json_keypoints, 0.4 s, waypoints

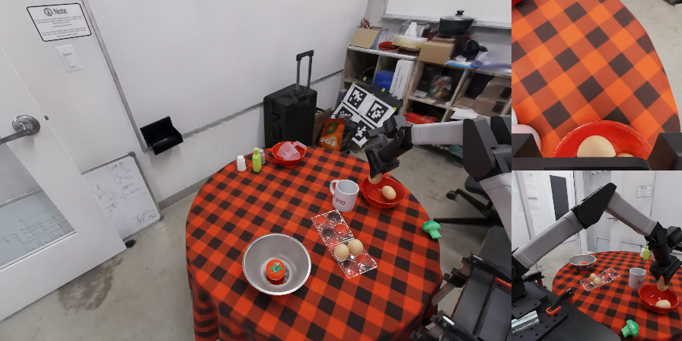R 466 -333 103, 48 -21 -85, -38 -92 1, 37. Camera 218 494 747, 59 -51 -63, -68 -73 -5
{"arm": {"points": [408.7, -307.2, 205.6, 477.0, -306.2, 102.9, 455.4, -358.8, 103.7]}}

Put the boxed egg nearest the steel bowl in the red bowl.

{"arm": {"points": [404.2, -307.1, 166.5, 461.8, -319.5, 61.5, 454.2, -338.0, 61.4]}}
